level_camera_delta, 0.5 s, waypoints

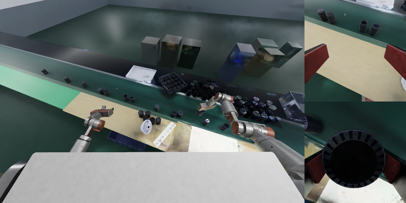R 521 911 540, -2 99 14, 98 -1 18, 61. L -421 804 492, -1 68 73, 100 -2 3, 84. Base. Camera 1097, 0 81 59, 100 0 0

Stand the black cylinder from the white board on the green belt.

R499527499500500500459 L500500500500500500500 B500500500
